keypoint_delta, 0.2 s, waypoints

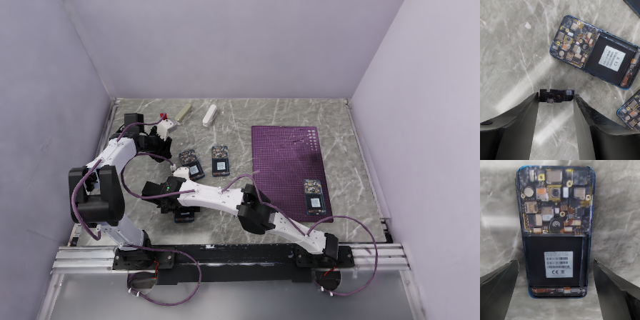R -186 933 363, -1 89 46, 100 -2 6, 84. L -263 861 557, 48 73 49, 72 -1 -69, 41. Camera 954, 2 85 52, 100 -3 0

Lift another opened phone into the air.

R501505501495500499504500500 L499501500498499504507499497
